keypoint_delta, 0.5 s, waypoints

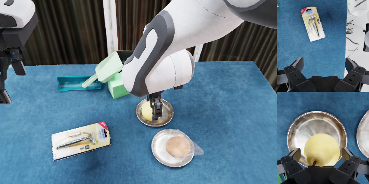R 62 629 529, 1 100 -1, 18 -1 -98, 85. L -266 356 360, -1 100 -2, 1 -2 -100, 85. Camera 669, 1 72 70, 100 -2 0

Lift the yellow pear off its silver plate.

R500501498498500501499500501
